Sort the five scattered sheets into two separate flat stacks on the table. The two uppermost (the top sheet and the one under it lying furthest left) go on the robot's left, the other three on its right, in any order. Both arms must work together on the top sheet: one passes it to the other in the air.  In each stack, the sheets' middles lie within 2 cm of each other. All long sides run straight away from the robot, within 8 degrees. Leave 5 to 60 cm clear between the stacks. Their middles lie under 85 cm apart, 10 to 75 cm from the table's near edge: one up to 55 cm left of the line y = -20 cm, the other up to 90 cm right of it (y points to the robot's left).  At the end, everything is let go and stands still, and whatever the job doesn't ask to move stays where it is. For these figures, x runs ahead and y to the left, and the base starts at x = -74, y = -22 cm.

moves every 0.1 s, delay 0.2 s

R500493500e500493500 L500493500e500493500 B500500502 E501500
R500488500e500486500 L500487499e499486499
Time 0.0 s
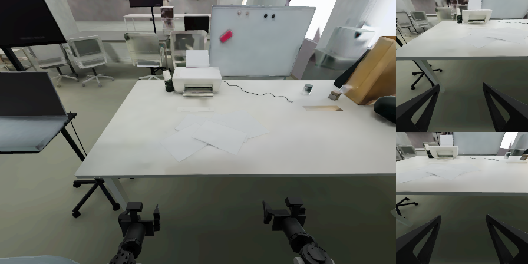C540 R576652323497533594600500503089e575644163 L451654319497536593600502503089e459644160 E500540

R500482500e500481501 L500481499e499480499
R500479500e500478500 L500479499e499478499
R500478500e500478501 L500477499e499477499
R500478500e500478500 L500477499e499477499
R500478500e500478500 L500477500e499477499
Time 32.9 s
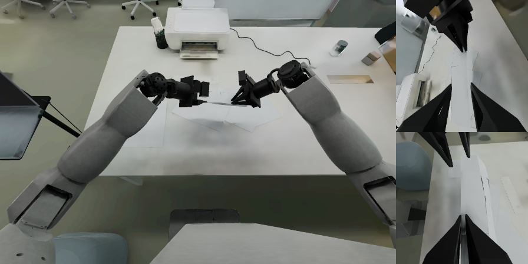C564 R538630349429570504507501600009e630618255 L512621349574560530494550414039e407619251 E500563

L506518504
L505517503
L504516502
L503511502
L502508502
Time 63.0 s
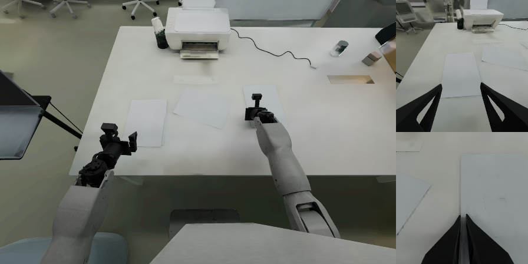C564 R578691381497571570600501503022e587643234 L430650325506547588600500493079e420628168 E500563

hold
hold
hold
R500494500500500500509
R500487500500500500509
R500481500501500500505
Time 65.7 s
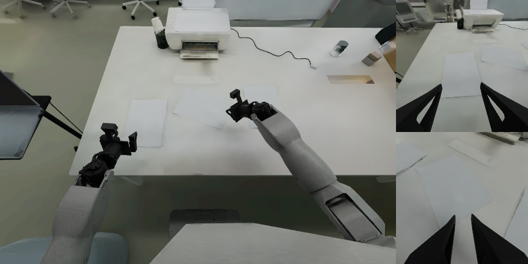C564 R540674369450570550572502569031e612633243 L429650325506547588600500493079e420628168 E500563

R459513491500480499500
R464509495501482499500
R470505497502485500500
R475503499502488500500
R483503499500492500500
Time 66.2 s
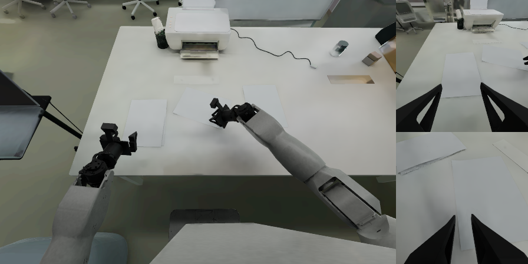C564 R518681361436571529543501590031e611629253 L429650325506547588600500493079e420628168 E500563

R488503499500495500500
R495501501
hold
hold
hold
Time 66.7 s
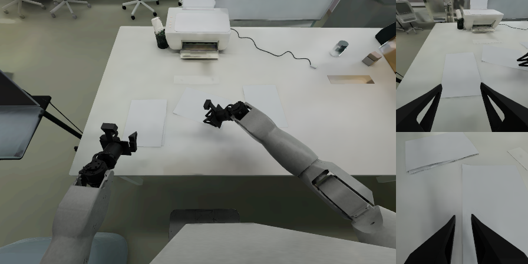C564 R513682361433570525535501593031e609628257 L429650325506547588600500493079e420628168 E500563

hold
R500502501
R499505500
R498507500
R497507500
R498505500
R498505500
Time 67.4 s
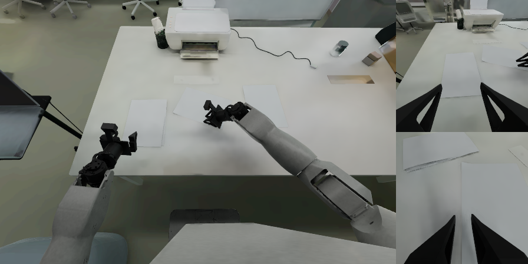C564 R513685361433570524535501594031e608628258 L429650325506547588600500493079e420628168 E500563

R499506501
R498508501
R498507501
R498504501
R498504501
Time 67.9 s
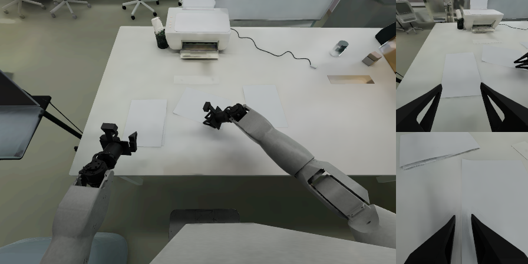C564 R513688361433570524535501594031e606629258 L429650325506547588600500493079e420628168 E500563

R498505501
R498507501500499500500
R498507501
R499504501
R499502501
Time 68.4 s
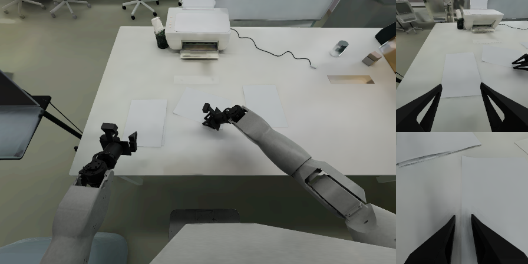C564 R512691362433570524535501594031e605629258 L429650325506547588600500493079e420628168 E500563

R499502500
R499502500
R499503500
R499503500
R500503500
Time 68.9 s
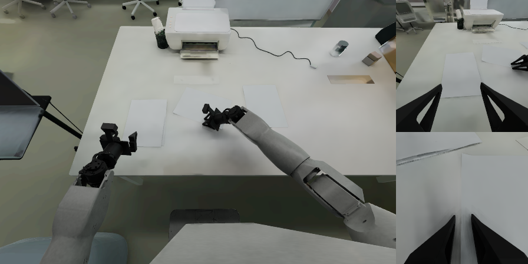C564 R512693362433570524534501594031e604629259 L430650325506547588600500493079e420628168 E500563

R500500500
hold
hold
hold
R499500500500500500468
R500500500500500500468
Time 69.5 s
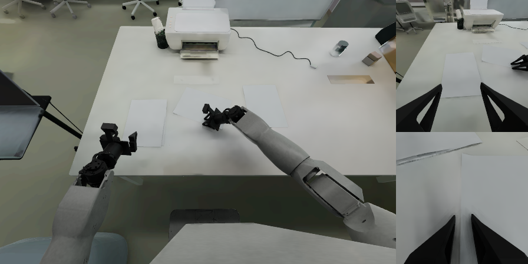C564 R512693362433570524534501594032e604629259 L430650325506547588600500493079e420628168 E500563

R500500500500500500483
R501500500500500500492
R500500500500500500492
R501500500500500500492
R501492500
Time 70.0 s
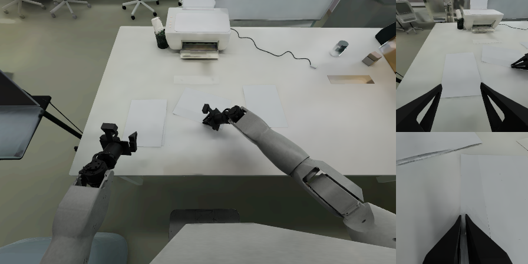C564 R512693362432570524534501594009e604629259 L430650325506547588600500493079e420628168 E500563

R501485501
R501469502500502500492
R501455504500504501492
R503442507501507501492
R504439507501508500492
R501437506501509501492
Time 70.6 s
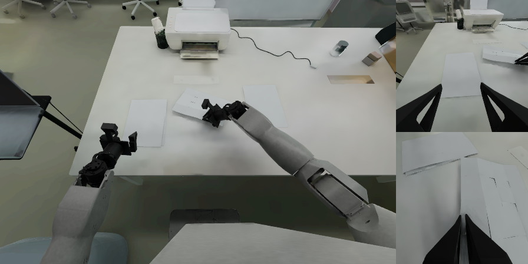C564 R512678364435571528540501592009e606628259 L430650325506547588600500493079e420628168 E500563

R501438507501510501492
R501443507500511501492
R500447506500511501492
R497461503500508501492
R494472500500504502492
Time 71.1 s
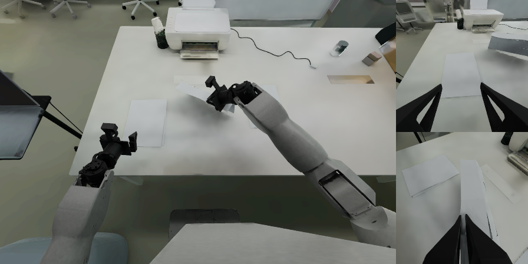C564 R516648370443571541558499581009e608627259 L430650325506547588600500493079e420628168 E500563

R495487498
R497495498e503498502
R499498499e505497502
R500498499
R501497500
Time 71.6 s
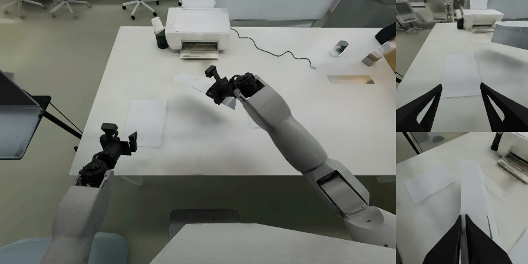C564 R514643370443570543561501579009e606628260 L430650325506547588600500493079e420628168 E500563

R500496500
R500497500
R500498500
hold
hold
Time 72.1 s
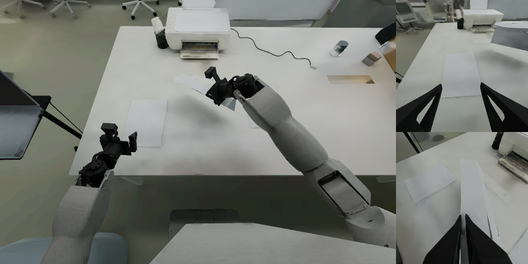C564 R514642370443570543561501579009e607628259 L430650325506547588600500493079e420628168 E500563

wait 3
R516498501500503500492
R531498503500505500492
R554498506501509500492
R566504505500510499492
R570507503499511499492e536493477
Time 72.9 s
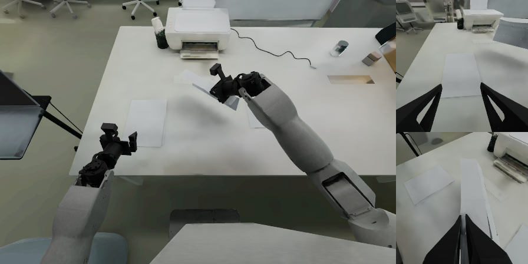C564 R524638372445568548566500575009e612627257 L429650325506547588600500493079e420628168 E500563

R569504503499511500492e536490479
R570500504500510500492
R572499505501511499492
R570503504500511499492
R567505502500510500492
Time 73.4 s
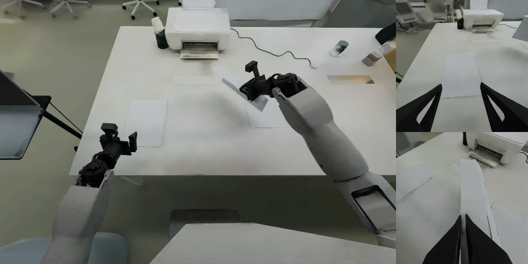C564 R560638376455568558579500561009e627624247 L430650325506547588600500493079e420628168 E500563

R567504503500510500492e528485483
R569505503499511500492e529483485
R574502505499511499492
R575500506500511499492
R569503505500511500492
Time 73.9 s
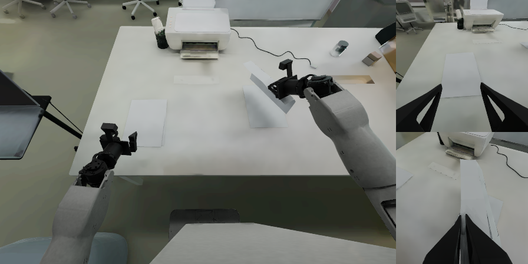C564 R593637379466567566589501546009e638618240 L430650325506547588600500493079e420628168 E500563

R567504503499511500492
R560505502499509500492e519483493
R554504503500508500492e520481495
R546502503500507499492
R538502504500507499492
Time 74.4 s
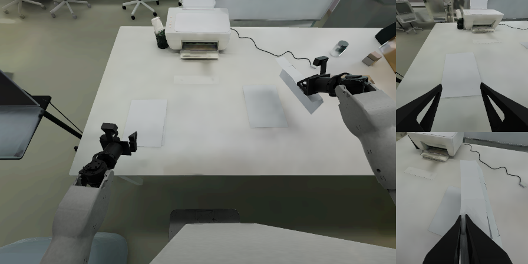C564 R623637382476567571595502531009e645613236 L430650325506547588600500493079e420628168 E500563

R510511502499506500492
R488520500498506500492
R462530499498505501492e482517501
R446536497498504502492e477521501
R440539497498503501492
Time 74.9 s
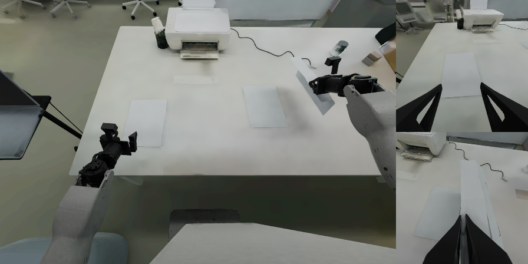C564 R630642384488567573599499517009e643615236 L430650325506547588600500493079e420628168 E500563

R440537500498505501492
R441543499498505502492
R441550498498504502492
R446553498499504502492e465520504
R452556497498505501492e467516504
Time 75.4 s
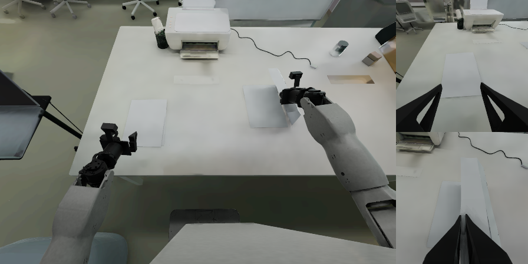C564 R602661383493569572600500510009e627627237 L430650325506547588600500493079e420628168 E500563

R460548498498504500492
R469539502499504500492
R470530503
R475524502500502501492
R484517500
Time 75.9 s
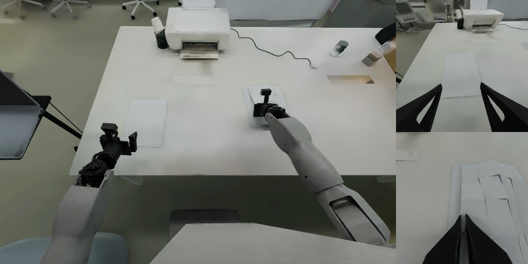C564 R583685382496571570600501504009e613635238 L430650325506547588600500493079e420629168 E500563

R489512500
R496505501
hold
R501499501501500499516
R501499500501500499516
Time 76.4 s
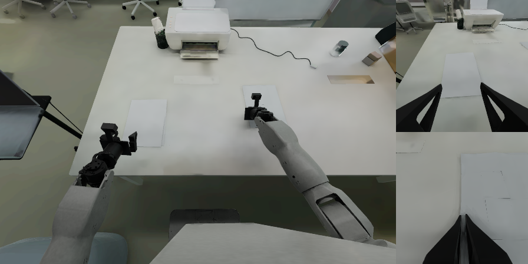C564 R577691381496571570600502503009e607637239 L430650325506547588600500493079e420629168 E500563

R501500499500500500513
hold
hold
hold
hold
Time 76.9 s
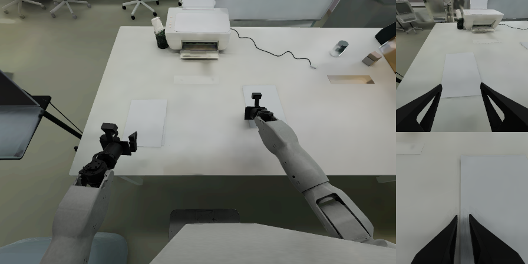C564 R577690382497571571600502503023e607636239 L430650325506547588600500493079e420628168 E500563

R500494500500500500509
R500488500500500500509
R500481501500500500505
R500478501
R499482500
R499485500
R499493499e507496501
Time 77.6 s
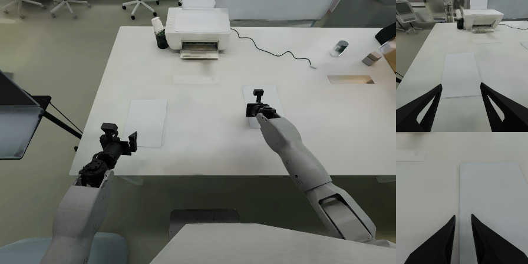C564 R578683382497570571600501503031e608636239 L430650325506547588600500493079e420628168 E500563

R499498499e507496501
R502499500
R501498500
hold
hold
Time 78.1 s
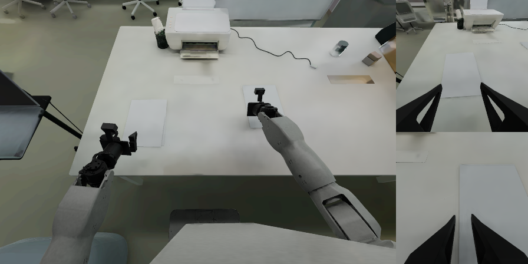C564 R578682381497571570600501503031e611635239 L430650325506547588600500493079e420628168 E500563

R505487494500500500540
R512476488500500500540
R522460480501500500534
R531456473500501499514
R532457466501500499505e544484471
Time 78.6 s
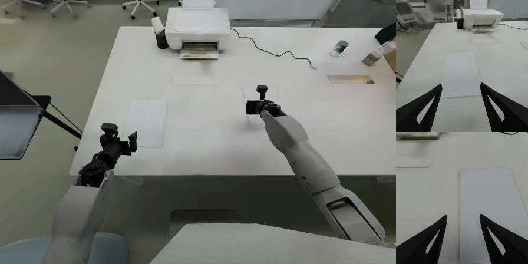C564 R581672379497570571600502502075e615634235 L430650325506547588600500493079e420628168 E500563

R531460464e550478469
R539469457504497499500e558471457
R549477452507497498500e559465445
R552489447508497498500e559458436
R553495440508497499500e556452430
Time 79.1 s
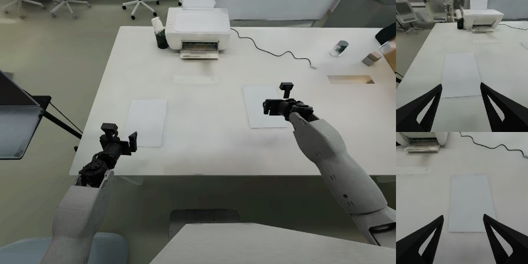C564 R598653364496565576600502503079e633626221 L430650325506547588600500493079e420628168 E500563

R546496444508496500500e547454434
R541494448508496500500e540456439
R540494451507496499500e535456442
R539494452507496499500e530457445
R538494454507496499500e526458447
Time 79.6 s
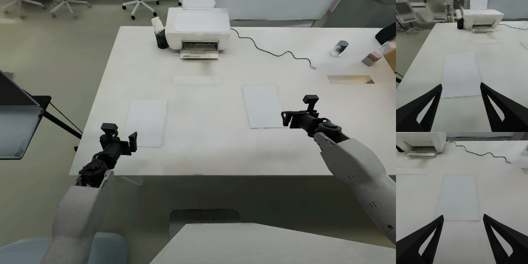C564 R613652349494559581600502505079e648615202 L430650325506547588600500493079e420628168 E500563

R532496458506496499500e520463453
R531496458506497499500e517464453
R528497462505497499500e512469458
R528497463505497499500e508471459
R528498463505497500500e504475458
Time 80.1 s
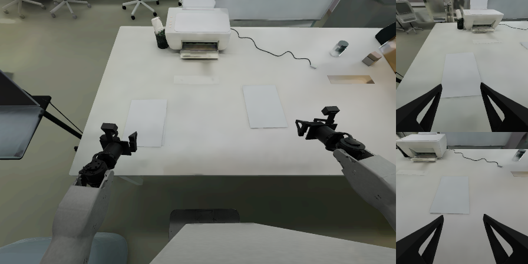C564 R624649338493552585600502508079e655604188 L430650325506547588600500493079e420628168 E500563

R523500468504498500500e500482464
R518502473e496489471
R508504483
R499505492
R496501499
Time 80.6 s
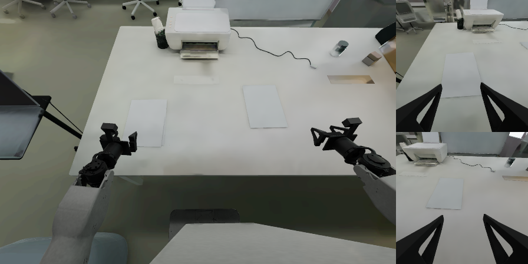C564 R635648328492547588600501509079e656598176 L430650325506547588600500493079e420628168 E500563

R498499500
R499498500
hold
hold
hold
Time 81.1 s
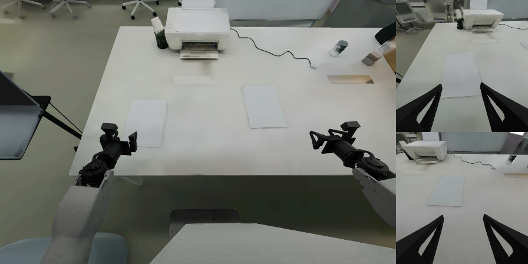C564 R633649327491547588599501510079e655598175 L430650325506547588600500493079e420628168 E500563

hold
hold
hold
hold
hold
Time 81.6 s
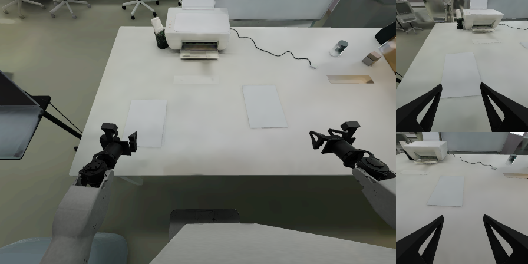C564 R633649327491547588599501510079e655598175 L430650325506547588600500493079e420628168 E500563

hold
hold
hold
hold
hold
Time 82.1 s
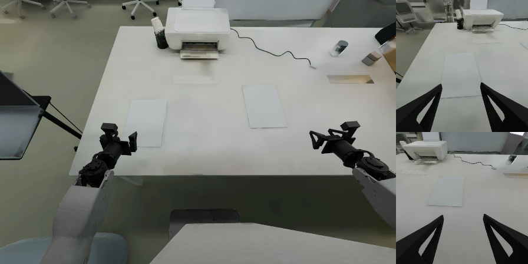C564 R633649327491547588599501510079e655598175 L430650325506547588600500493079e420628168 E500563

hold
hold
hold
hold
hold
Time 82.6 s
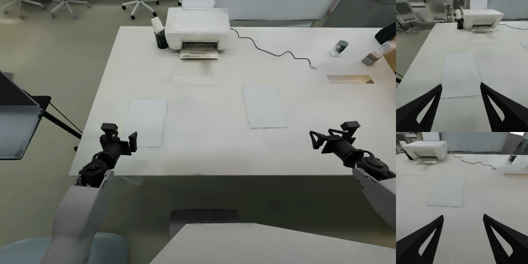C564 R633649327491547588599501510079e655598175 L430650325506547588600500493079e420628168 E500563

done
